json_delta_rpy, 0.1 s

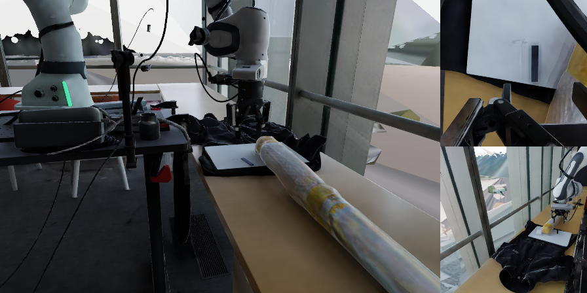R 527 -258 108, 0 1 -100, 98 21 0, 68. Camera 243 -1041 357, 23 92 -32, 97 -24 1

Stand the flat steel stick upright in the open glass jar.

{"arm": {"position": {"x": -1.0, "y": 7.1, "z": -7.5}, "grip": 0.36}}
